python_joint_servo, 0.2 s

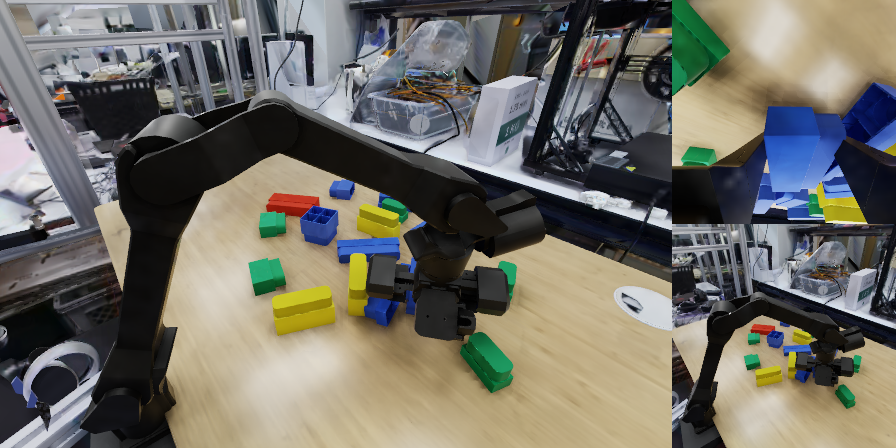R joints -21 116 87 -51 -20 117, 412 -96 32, 27 26 -93, -69 73 0, 52. Camera 110 -314 414, 44 71 -55, 84 -55 -4
arm.servo_j([-0.369, 2.030, 1.517, -0.892, -0.345, 2.046])
arm.gripper.move(0.052)

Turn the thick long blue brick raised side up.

arm.servo_j([-0.364, 1.916, 1.554, -0.969, -0.296, 1.908])
arm.gripper.move(0.046)
